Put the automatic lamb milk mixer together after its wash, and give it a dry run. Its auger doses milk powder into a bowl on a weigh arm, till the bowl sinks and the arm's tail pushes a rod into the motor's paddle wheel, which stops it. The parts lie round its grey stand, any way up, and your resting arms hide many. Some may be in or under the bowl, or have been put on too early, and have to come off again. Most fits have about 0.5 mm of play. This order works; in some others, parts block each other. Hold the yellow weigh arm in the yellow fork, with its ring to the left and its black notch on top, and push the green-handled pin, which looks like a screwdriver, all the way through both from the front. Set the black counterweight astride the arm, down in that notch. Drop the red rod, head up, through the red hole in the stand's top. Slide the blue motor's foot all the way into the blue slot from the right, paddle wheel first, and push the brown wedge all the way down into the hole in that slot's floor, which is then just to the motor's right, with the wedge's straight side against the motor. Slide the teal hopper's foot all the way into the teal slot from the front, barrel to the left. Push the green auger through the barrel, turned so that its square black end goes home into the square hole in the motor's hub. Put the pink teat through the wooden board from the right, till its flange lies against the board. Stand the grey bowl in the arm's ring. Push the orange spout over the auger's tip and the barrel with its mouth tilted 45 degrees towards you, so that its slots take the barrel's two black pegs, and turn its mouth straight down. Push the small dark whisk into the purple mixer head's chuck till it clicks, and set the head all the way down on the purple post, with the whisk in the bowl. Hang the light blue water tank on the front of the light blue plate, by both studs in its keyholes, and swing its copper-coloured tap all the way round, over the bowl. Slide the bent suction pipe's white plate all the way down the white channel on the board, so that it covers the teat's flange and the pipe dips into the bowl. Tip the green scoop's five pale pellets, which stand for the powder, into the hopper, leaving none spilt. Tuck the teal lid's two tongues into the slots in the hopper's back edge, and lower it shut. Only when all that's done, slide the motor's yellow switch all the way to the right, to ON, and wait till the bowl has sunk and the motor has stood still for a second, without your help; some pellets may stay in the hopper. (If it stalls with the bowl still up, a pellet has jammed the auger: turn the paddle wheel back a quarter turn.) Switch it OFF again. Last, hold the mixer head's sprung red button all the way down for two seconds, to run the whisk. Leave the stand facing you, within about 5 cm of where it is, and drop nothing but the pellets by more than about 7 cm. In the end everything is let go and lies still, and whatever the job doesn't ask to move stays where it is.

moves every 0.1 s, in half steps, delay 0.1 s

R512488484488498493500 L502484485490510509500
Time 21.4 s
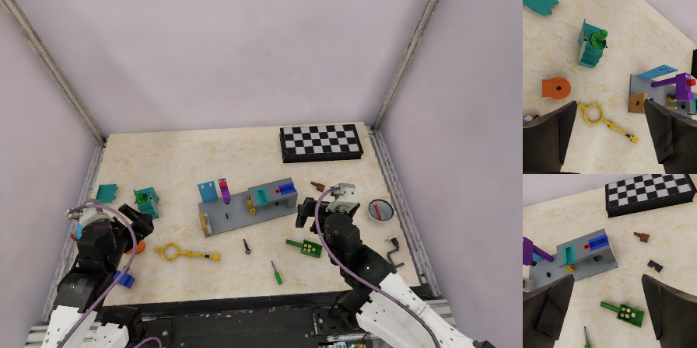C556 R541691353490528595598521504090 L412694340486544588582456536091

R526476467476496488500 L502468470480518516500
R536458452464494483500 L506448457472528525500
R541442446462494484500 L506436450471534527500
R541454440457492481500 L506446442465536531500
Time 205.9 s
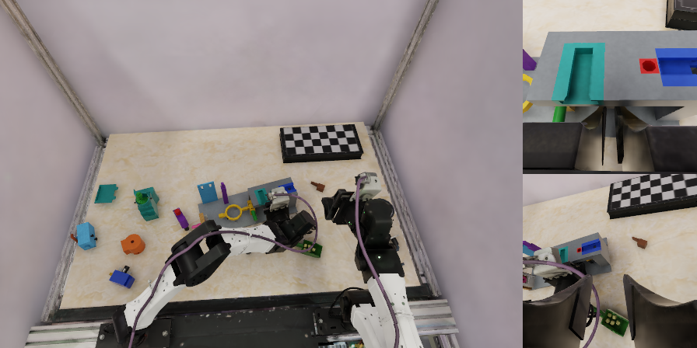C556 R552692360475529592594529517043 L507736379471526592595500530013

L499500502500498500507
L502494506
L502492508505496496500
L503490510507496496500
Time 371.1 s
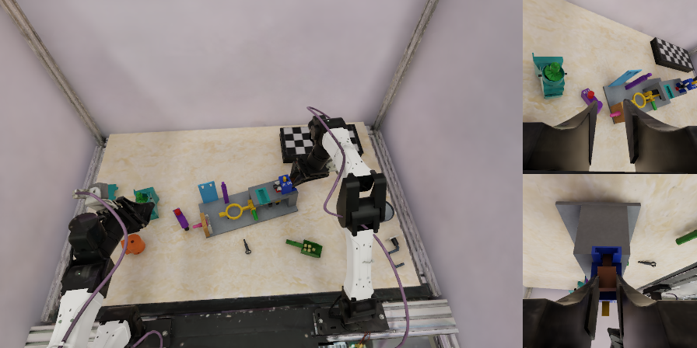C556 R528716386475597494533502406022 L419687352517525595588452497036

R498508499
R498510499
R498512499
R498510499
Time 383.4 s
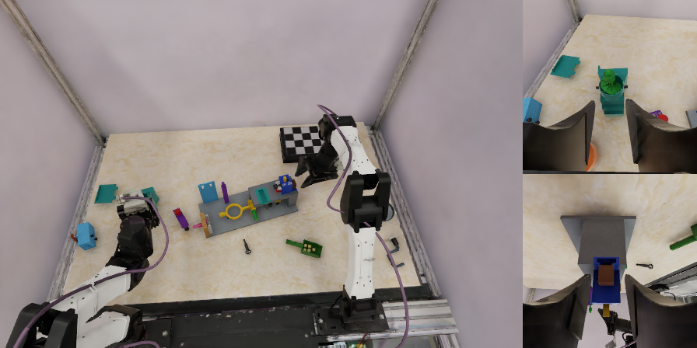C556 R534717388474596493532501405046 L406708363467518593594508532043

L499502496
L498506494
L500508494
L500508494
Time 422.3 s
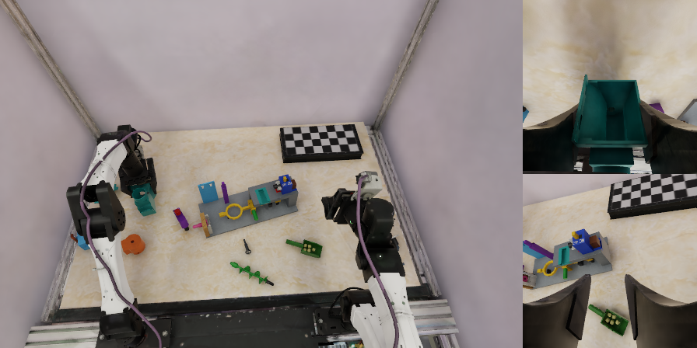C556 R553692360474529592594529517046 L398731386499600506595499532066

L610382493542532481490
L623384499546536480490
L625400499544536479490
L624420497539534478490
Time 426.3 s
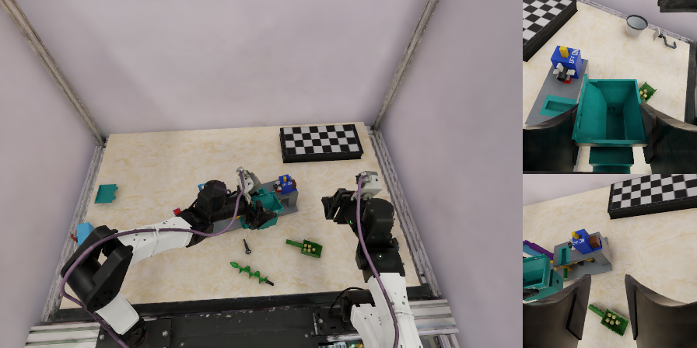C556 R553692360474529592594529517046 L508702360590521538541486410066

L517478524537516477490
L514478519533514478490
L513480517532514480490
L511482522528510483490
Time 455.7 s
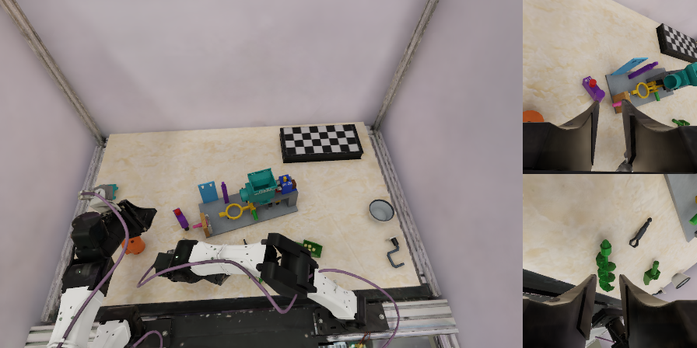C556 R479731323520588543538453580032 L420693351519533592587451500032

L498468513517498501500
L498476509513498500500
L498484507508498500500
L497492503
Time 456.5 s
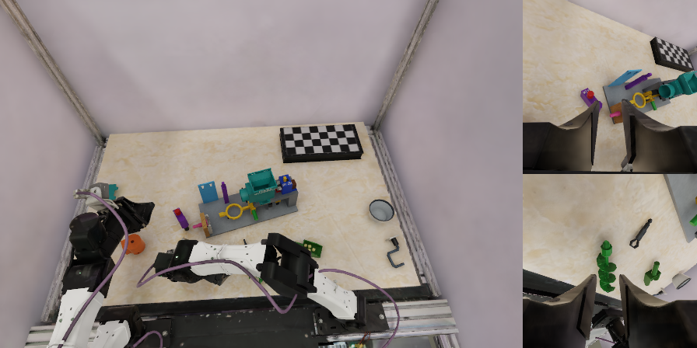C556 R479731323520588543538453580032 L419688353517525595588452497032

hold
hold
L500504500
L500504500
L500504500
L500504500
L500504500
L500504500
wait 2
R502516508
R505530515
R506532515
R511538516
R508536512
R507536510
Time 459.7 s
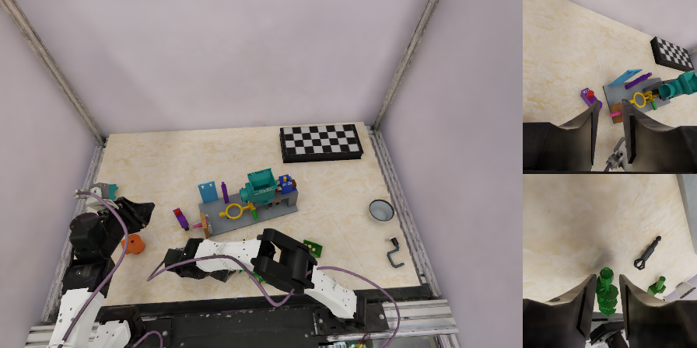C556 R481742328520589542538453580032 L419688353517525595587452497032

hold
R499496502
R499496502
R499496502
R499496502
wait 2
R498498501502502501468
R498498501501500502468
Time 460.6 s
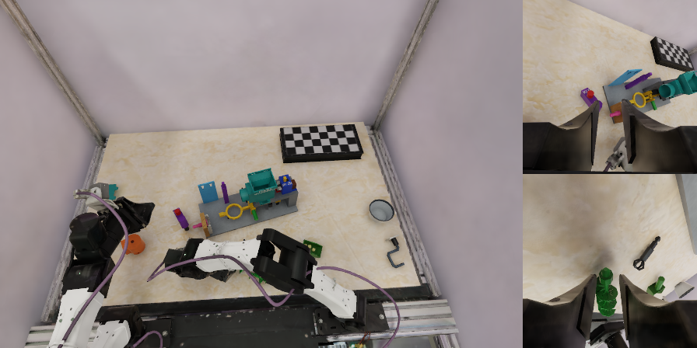C556 R481742328521588542537453580026 L419688353517525595587452497032

R498498501501502502480
R500498500500502500485
R500498500500500500485
R498498499501500502485
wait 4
R500476500 L475492485502500493500
R499454498 L450484471503498489500
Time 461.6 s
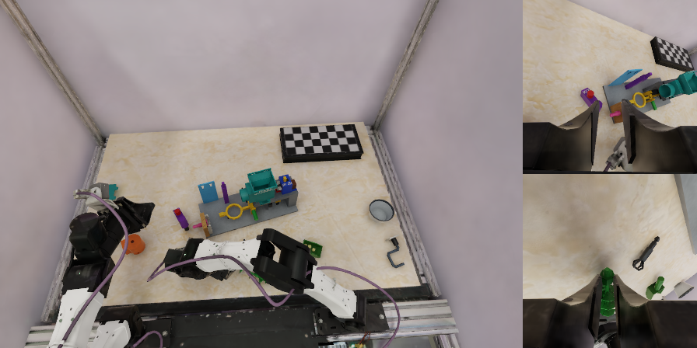C556 R481742329521588543537453580016 L419688353517525595587452497032

R494428502502498501490 L431478458503498482500
R487406504505494503490 L440472451504504478500
R470394517515484502490 L481478464503514482500
R461394524523474500490 L512482478502520487500
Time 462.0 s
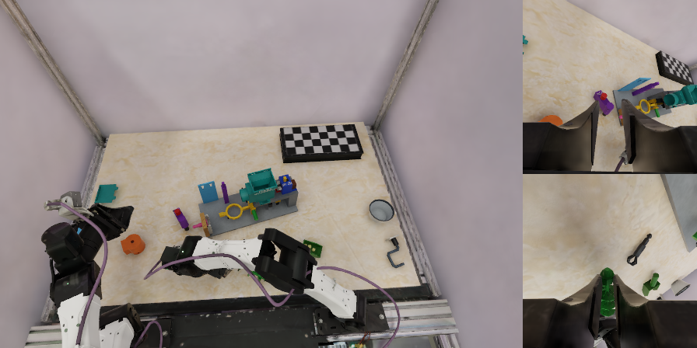C556 R480737330520588544537452579016 L405686347508522597584446505032

R451402531530464497490 L533482490502522493500
R444414537534458494490 L528482496503516497500
R440428545537456491490 L518482497504510499500
R434438551537456491490 L512482499504508499500
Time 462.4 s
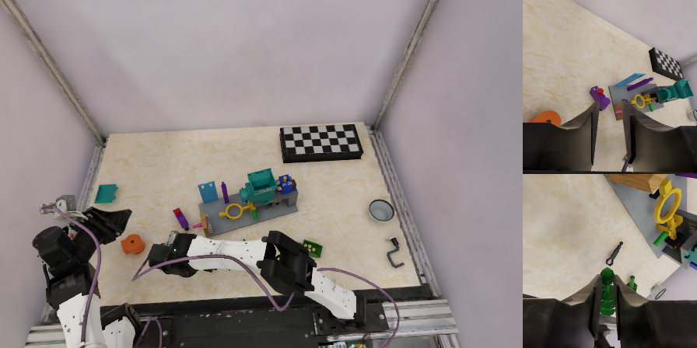C556 R472725334512581557527442577016 L406686346514522596582442501032

R427452557539454491490 L510482499504506499500
R419464557540454493490 L506482500
R417470560540454493490 L502486501
R416472560540456495490 L501492502
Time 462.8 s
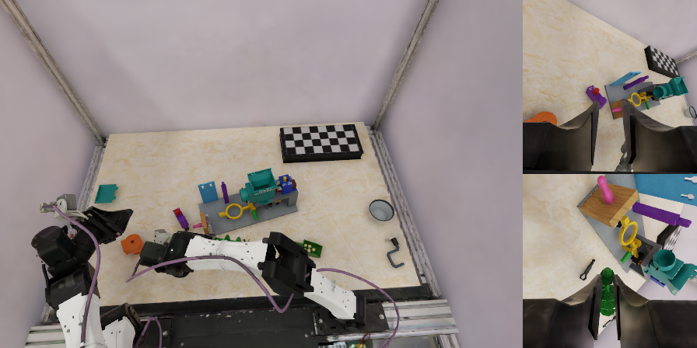C556 R463717342501571571510430570016 L407684345517521596581442498032

R423480558538458493490
R429482556536462494490
R437480554532466497490
R442474550532470501490
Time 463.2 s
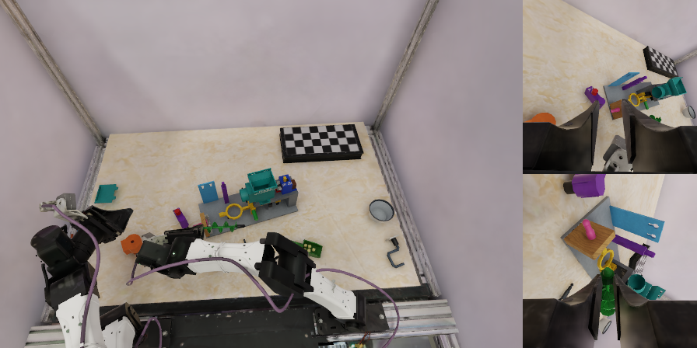C556 R453716349488560579494420560016 L408684345518520596581442497032

R453474547528476502490
R460470543524480505490
R464462540521484508490
R468462534517484509490
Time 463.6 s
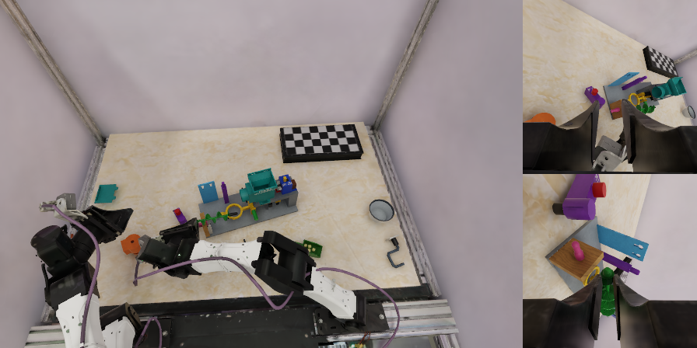C556 R448717355480552583484415550016 L408684345518520596581442497032

R475464536515488510490
R480466539513490509490
R490466538509492510490
R497470534505494511490
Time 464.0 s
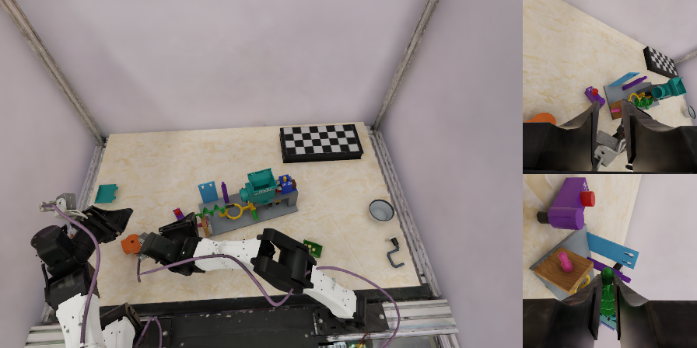C556 R446716360477547585481412544016 L407684345518520596581442497032

R499476523503494510490
R500472515501492512490
R497464511502492514490
R496462507501492516490
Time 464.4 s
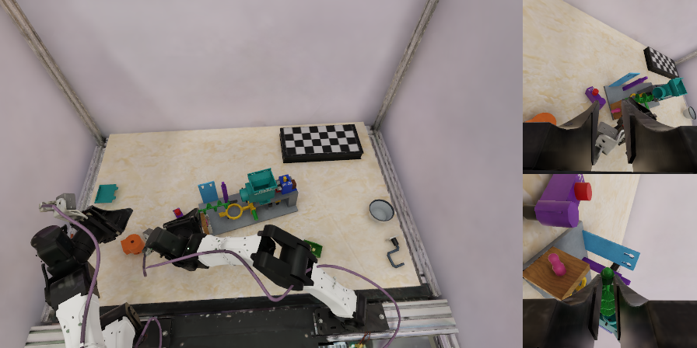C556 R449718363478547586479412543016 L407684345517520596581442498032

R496460509501494516490
R498462509501494516490
R495464506500494515490
R496466507500494515490
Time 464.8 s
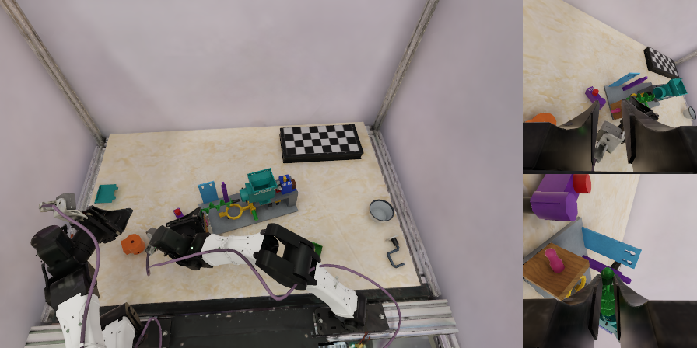C556 R451718364478547586479412543016 L407684345517520596581442498032

R496464507501494516490
R495464506502492514490
R493464506502494514490
R487462504503494516490
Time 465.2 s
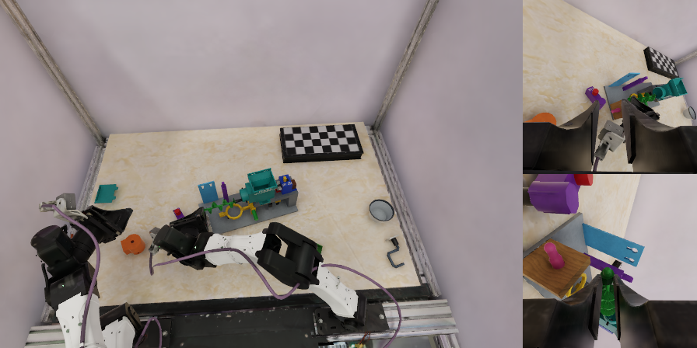C556 R453718365478547586479412543016 L407684345517521596581442498032

R484462503501494516490
R484464503500494515490
R486464502500494515490
R488466501501494512490
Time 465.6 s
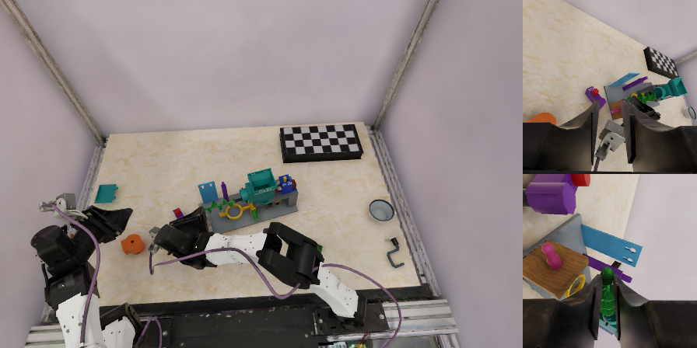C556 R452717365476546585480412542016 L407684345517521596581442498032

R490476503501496510490
R494490502
R498506501
R500512500
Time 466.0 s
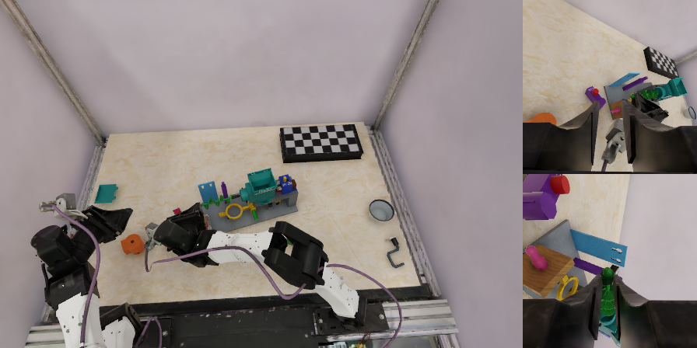C556 R451712365472544585485410541016 L407684345517521596581442498032

R502512499
R502512499
R502512499
R502510499
R502510499
R502510499
R502510499
R502510499
R502510499
R502510499
R502510499
R502510499
R502510499
R502508499
R502504499
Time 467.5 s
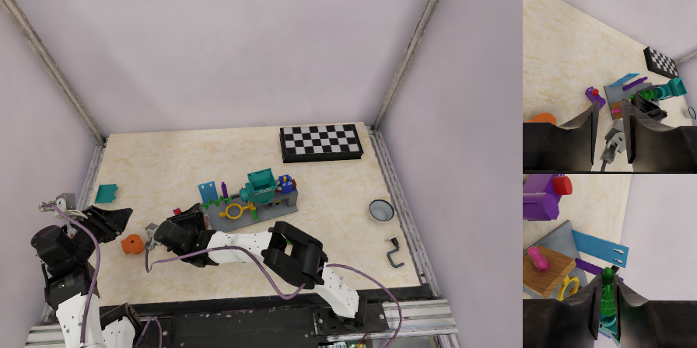C556 R450713365472544585485410542016 L407684346517520596581442498032

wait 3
R501498498
R501500498
R504500499
R504498501
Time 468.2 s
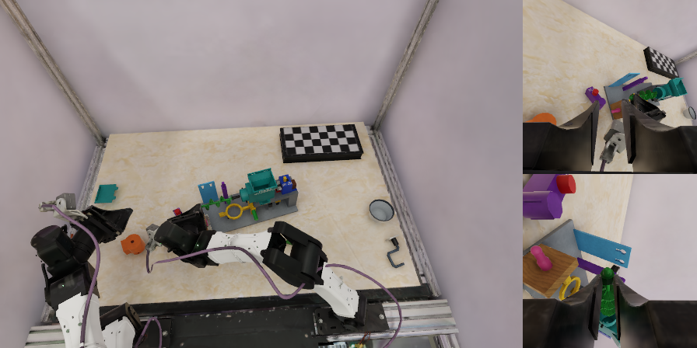C556 R451714365472545585484411542016 L407684346517520596581442498032

R507496502
R505492503
R507490504
R506484507502500506490
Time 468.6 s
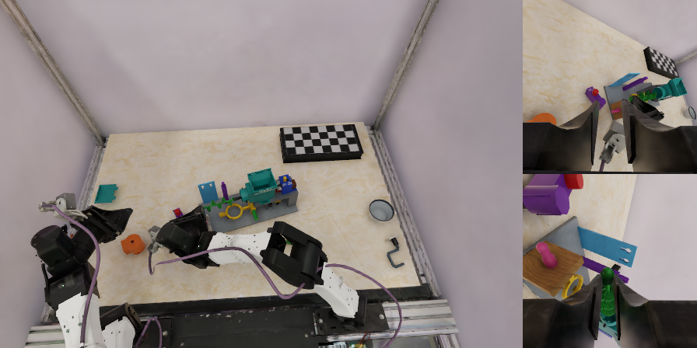C556 R452716365473546585482411543016 L407684346517520596581442498032

R509480508502500506490
R507474508503500510490
R507468508503498512490
R505462509503498512490
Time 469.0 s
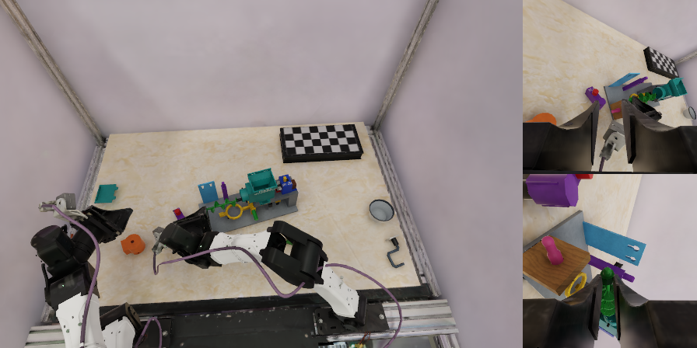C556 R455719365475548584479412544016 L407684346517520596581442498032

R505456509504498513490
R505452511503498516490
R509454510503498516490
R512456511503500516490
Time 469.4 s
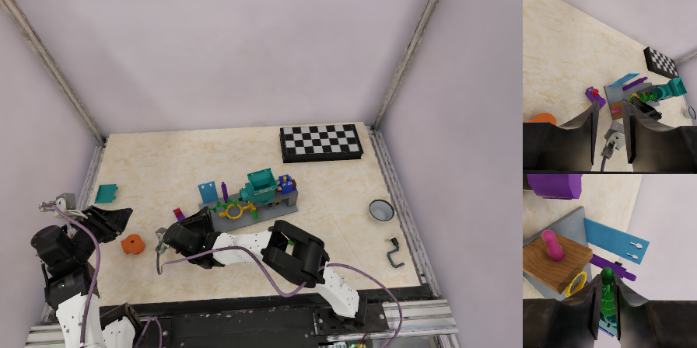C556 R457719366475547585478412543016 L407684346517520596581442498032

R503456510503498516490
R498456507503500516490
R498458507502500514490
R498458507502500514490
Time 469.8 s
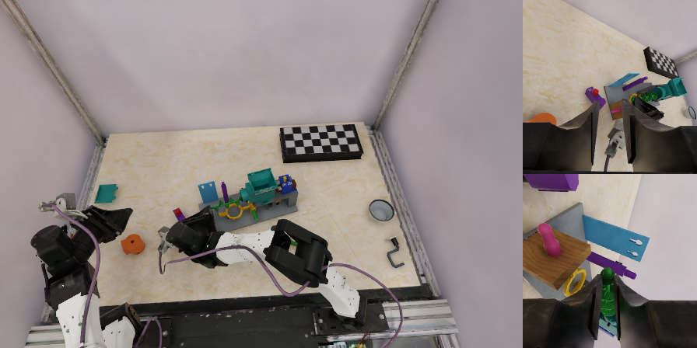C556 R458719366475547584479412543016 L407684346517520596581442498032

R498458507502500514490
R498458507502500514490
R498460507504500513490
R498464507503502512490
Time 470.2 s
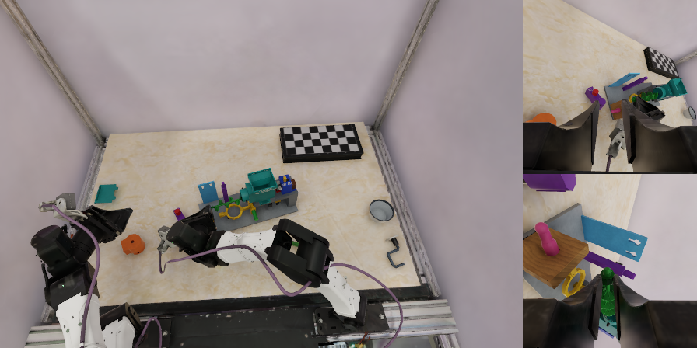C556 R458717366473547584480412543016 L407684346517520596581442498032

R496480501502500508490
R493496496
R492504494
R494504495
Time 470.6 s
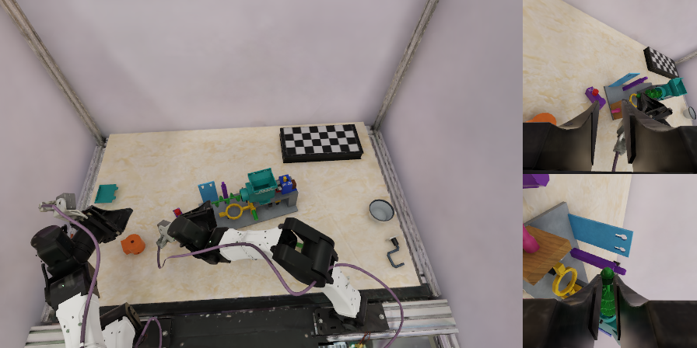C556 R458713368472545585485410542016 L407684346517520596581442498032

R496504499
R498506501
R498504499
R498504499
R498504501
R498504501
R498504501
R498504501
R498504501
R498504501
R498504501
R498504501
R498504501
R498504501
R498504501
R498504501
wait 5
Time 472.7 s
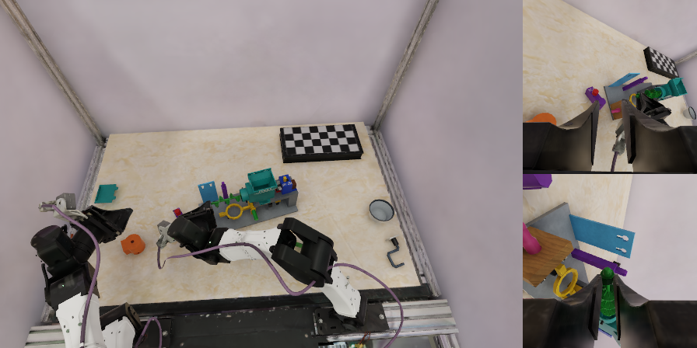C556 R458714368472545585484411542017 L407684346517520596581442498032

R500498500
hold
R502498501
R502498501
R504498501
R504498501
R504498501
R506498500
R506498500
R508498500
R510498499
R510500499
R512500499
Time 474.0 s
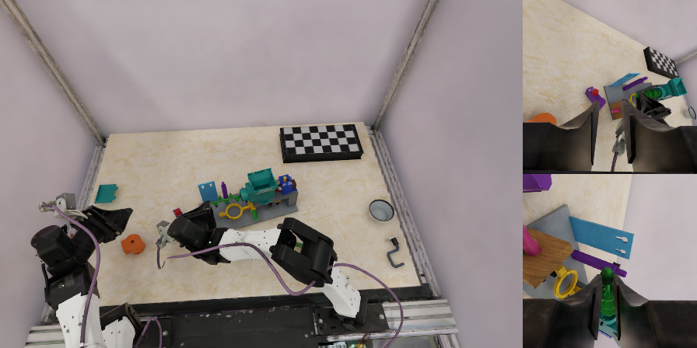C556 R458714368472545585484410542017 L407684346517520596581442498032

R512498499
R513498500
R513494500
R509488504
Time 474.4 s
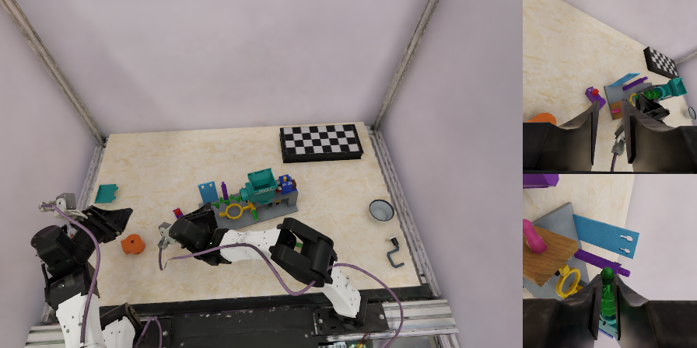C556 R459715367472546585483411542017 L407684346517520596581442498032

R507484504
R507480504
R507480502
R507480504
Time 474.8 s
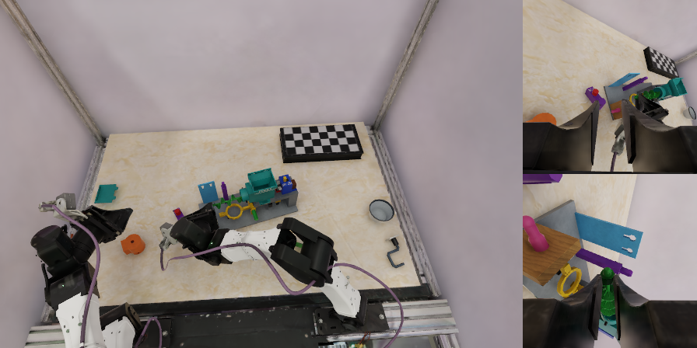C556 R459716368472546584482411543017 L407684346517520596581442498032

R505480503
R507480504
R507480504
R507480504
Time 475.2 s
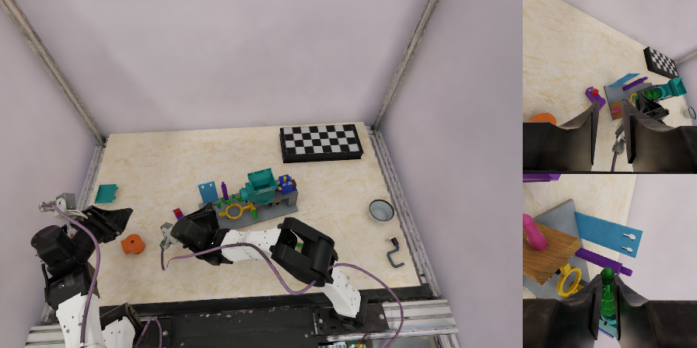C556 R460716368472546584482411542017 L407684346517520596581442498032

R507480504
R507480504
R510482505
R512488507
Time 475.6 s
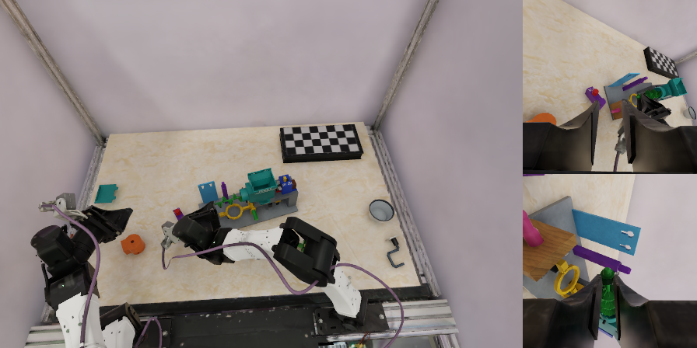C556 R461715368472545585483411542017 L407684346517520596581442498032

R514496506
R516500506
R516500506
R516496506
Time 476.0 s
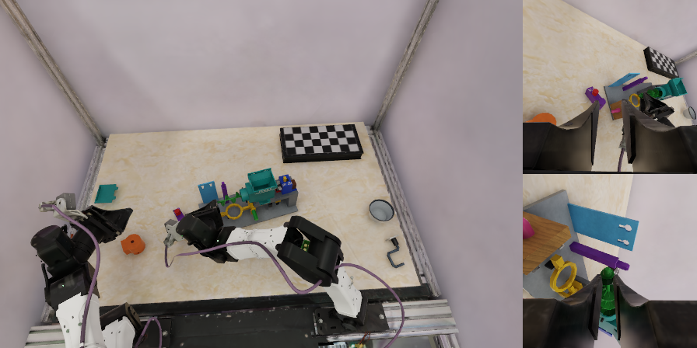C556 R463714369472545585484411542017 L407684346517520596581442498032

R519496507
R512496507
R510496505
R509498504
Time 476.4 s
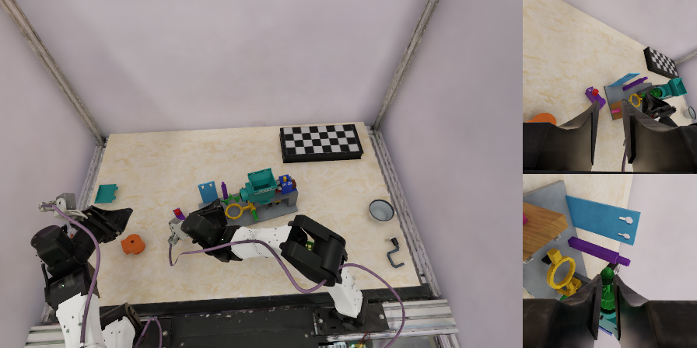C556 R466714370472545585484411542017 L407684346517520596581442498032

R514500504
R511498503
R512496505
R512496505
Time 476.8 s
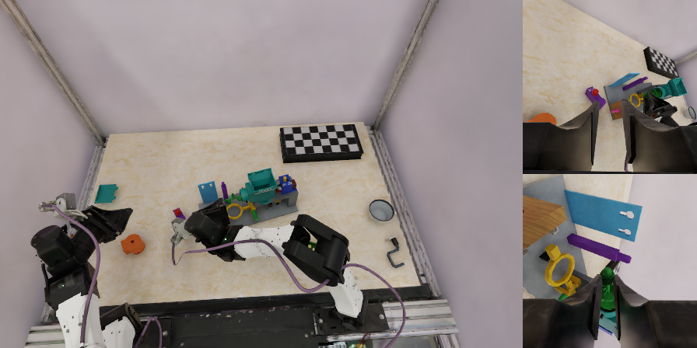C556 R468714371472545585484411542017 L407684346517520596581442498032

R514498506
R510498505
R510498505
R512498505
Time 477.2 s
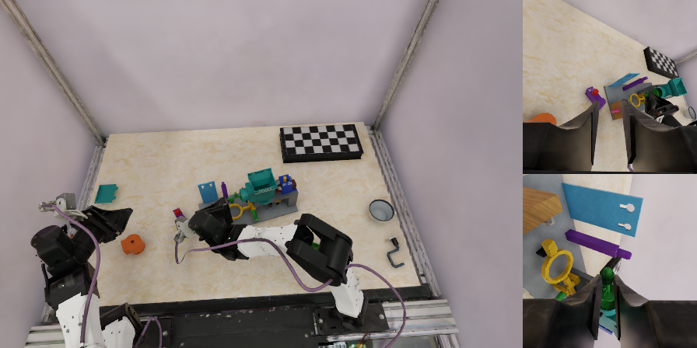C556 R470714371472545585484411542017 L407684346517520596581442498032

R516500504
R511498503
R510498505
R510498505
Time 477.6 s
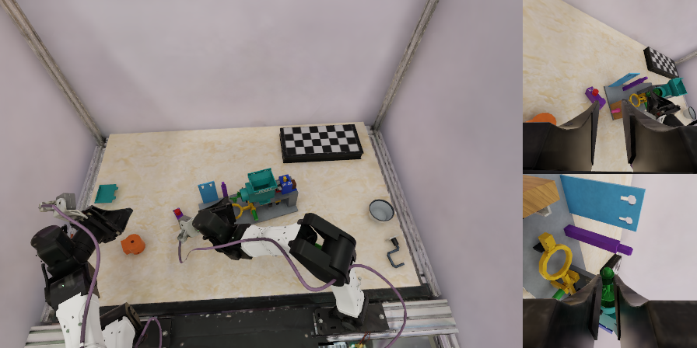C556 R472714372472545585484411542017 L407684346517520596581442498032

R514500506
R512498505
R510498505
R509498504
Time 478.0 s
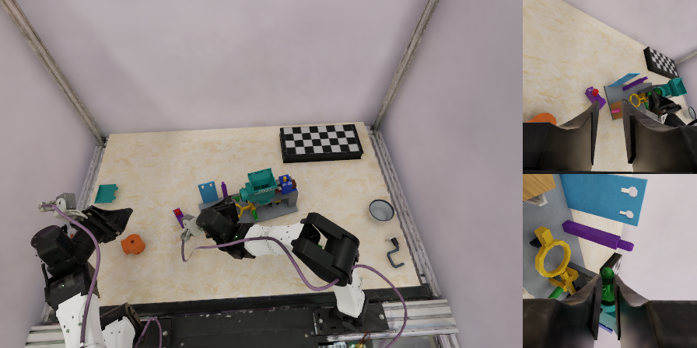C556 R475714373472545585484411542017 L407684346517520596581442498032

R514500504
R511500503
R510498505
R510498505
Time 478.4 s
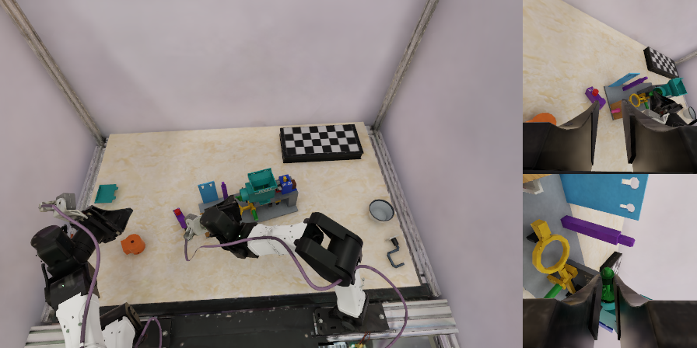C556 R477714373472545585484411542017 L407684346517520596581442498032

R514500506
R512500505
R510500505
R509500504
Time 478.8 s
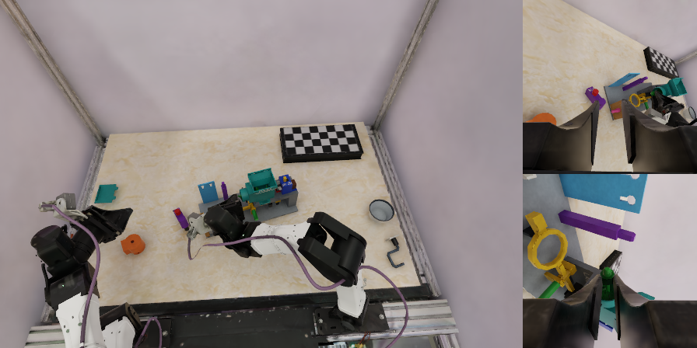C556 R479714374472545585484411542017 L407684346517520596581442498032

R512500505
R510500505
R512500507
R512502505
